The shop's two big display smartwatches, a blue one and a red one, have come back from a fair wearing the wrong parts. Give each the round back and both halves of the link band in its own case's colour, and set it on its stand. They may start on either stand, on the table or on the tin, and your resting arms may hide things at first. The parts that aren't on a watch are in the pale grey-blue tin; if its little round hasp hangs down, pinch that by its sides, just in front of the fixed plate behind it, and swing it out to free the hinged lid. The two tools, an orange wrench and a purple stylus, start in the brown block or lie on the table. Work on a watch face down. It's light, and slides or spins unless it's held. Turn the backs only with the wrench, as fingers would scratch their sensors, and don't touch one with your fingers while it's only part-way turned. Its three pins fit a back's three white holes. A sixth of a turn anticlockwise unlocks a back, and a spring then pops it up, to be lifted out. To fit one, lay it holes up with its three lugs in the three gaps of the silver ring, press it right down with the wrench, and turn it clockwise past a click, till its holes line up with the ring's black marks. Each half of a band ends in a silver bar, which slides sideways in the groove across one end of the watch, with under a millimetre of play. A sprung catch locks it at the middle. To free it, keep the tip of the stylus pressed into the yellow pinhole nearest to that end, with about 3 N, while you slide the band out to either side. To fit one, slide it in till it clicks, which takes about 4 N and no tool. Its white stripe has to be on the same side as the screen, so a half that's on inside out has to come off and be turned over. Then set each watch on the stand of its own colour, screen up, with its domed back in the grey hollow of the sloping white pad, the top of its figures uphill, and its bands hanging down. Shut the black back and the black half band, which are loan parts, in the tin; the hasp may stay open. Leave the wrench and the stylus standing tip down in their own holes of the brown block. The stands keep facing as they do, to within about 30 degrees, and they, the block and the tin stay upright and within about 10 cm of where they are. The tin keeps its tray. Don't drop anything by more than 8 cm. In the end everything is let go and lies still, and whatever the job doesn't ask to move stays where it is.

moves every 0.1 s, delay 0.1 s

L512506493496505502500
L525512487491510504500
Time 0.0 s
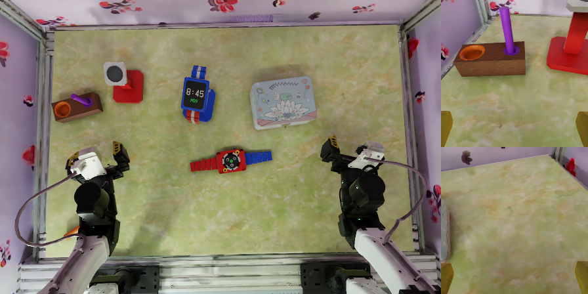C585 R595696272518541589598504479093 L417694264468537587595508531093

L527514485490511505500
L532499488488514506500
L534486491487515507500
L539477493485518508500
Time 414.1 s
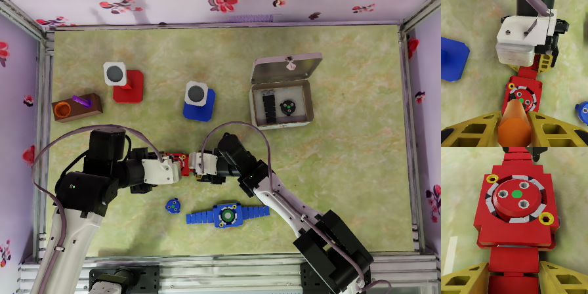C585 R483715251419559501503503600035 L471677251553583517513512402018

L501501498
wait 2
R500499500500500500520
R500498500500500500520
R500499500500500500515
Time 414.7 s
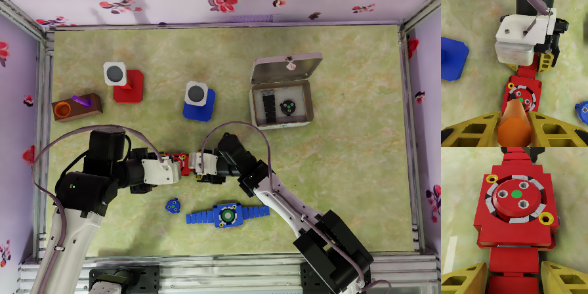C585 R483714251419559501503502600046 L471678251553583517513512402018

hold
R501503500
R501503500
R501503500 L486500500500495499490
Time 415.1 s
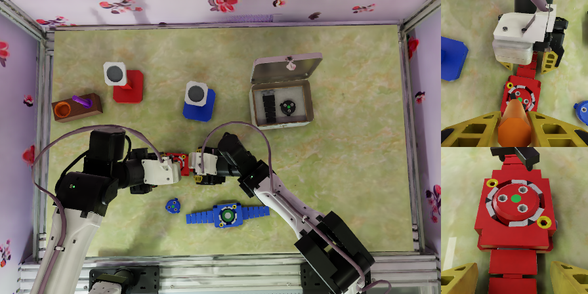C585 R483714251419559501503502600054 L471678251553583517513512401018

R501503499 L471500500500490499490
R501503500 L459500500500486500490
R503496501500501500500 L455497500501484500490
R506489502501501501500 L457495500502485500490
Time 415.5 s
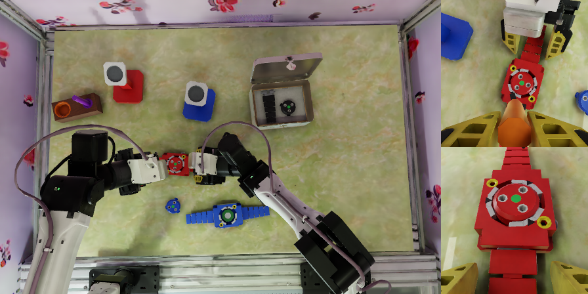C585 R483714251419559501503502600054 L461679251551583521524510403018

R508482503502502502500 L458497498501485500490
R509476502503502503500 L458498498501485500490
R508473503504502503500 L458499497501485500490
R508475503504502503500 L458498497501485500490
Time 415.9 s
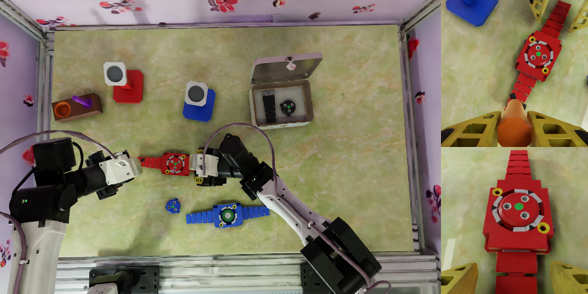C585 R484709251418557502503500600054 L446678251546583531541511409018

R506476502504501503500 L458498498501485500490
R505477499504501502500 L458498499501486500490
R503477498504500502500 L459499498501486500490
R501488485504498495500 L474499498501491500490
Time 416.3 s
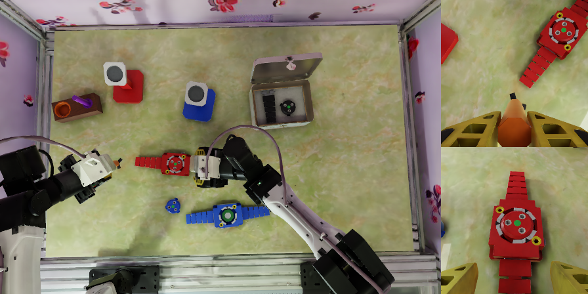C585 R484700251416554505503495600054 L431678251539583539557511418018

R499500473503496489500 L489499498500496500490
R495508461502495482500
R491512454501494478500 L503499499
R494510467501496481500 L502499499
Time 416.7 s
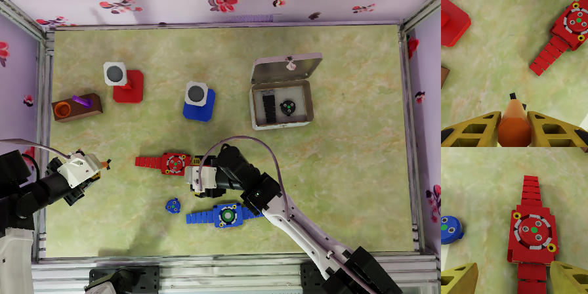C585 R483698242421561503498492600054 L426678250537583541562511422018

R493502474502497481500 L502499500
R491496476503497480500 L502499500
R492494482503498483500 L502499500
R490498474502496481500 L502499500
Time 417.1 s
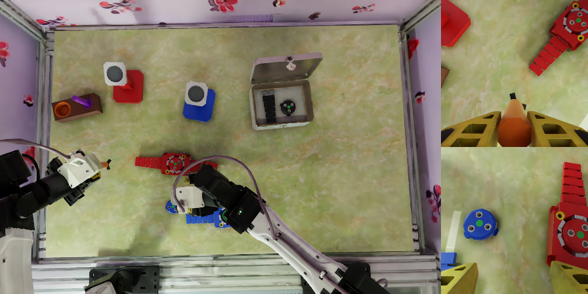C585 R478699231433574499489492599054 L426678250537583541562511422018

R493506471501496479500
R496509476500498480500
R493522484498499481500
R495535492496501481500
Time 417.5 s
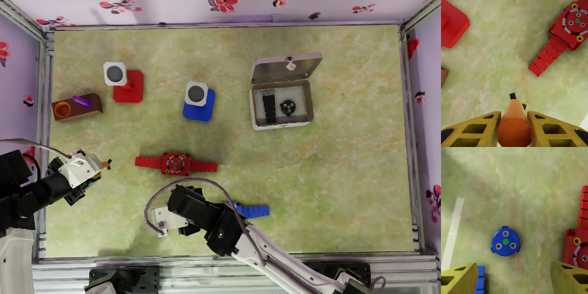C585 R472692222442581498482489598054 L426678250537583541561511422018

R494539498496502482500
R498533499496502485500
R500528498497502488500
R501525499497502491500
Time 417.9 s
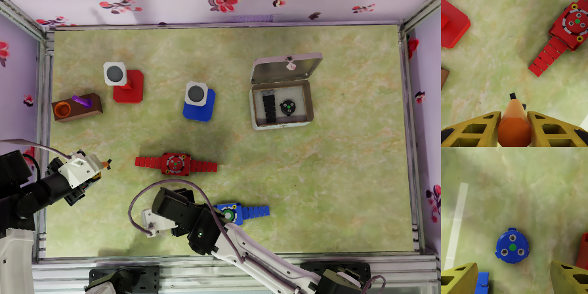C585 R470698220452588497479492597054 L426678250537583541561511422018

R502526501497502492500
R501528501497502492500
R501527501497502493500
R500526501497502493500
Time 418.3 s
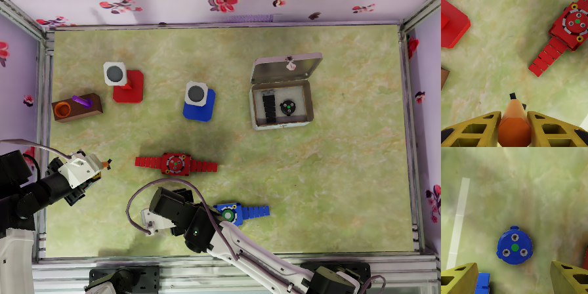C585 R470701220456589496479494598054 L426678250537583541561511422018

R500525501497502493500
R500523501497502494500
R501521500498502494500
R502519500498502495500
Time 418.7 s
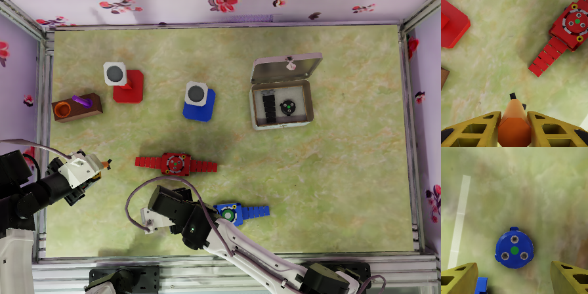C585 R469704220457590495479496598054 L426678250537583541561511422018

R501518500498502495500
R502518500498502495500
R501518500498502495500
R502516499498502496500
R502509499499502497500
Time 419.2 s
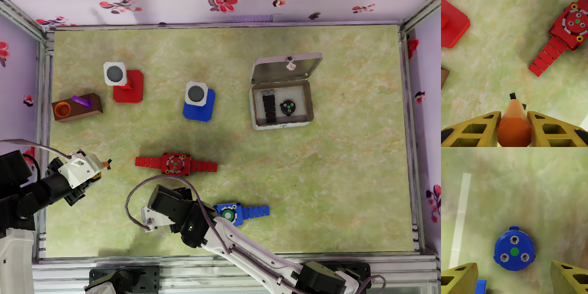C585 R469707220460591494479497598054 L426678250537583541561511422018

R501502499
hold
hold
hold
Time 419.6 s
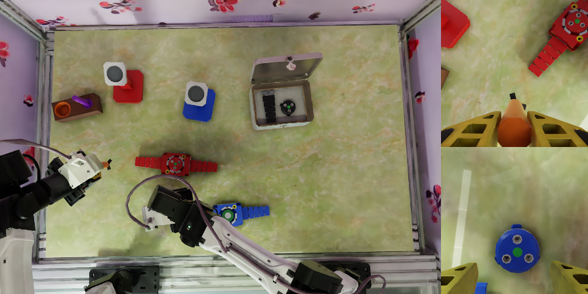C585 R470708220461592494481498598054 L426678250537583541561511422018

hold
R498503501499500499500
R496508501
R497509501
R498512499498499498500
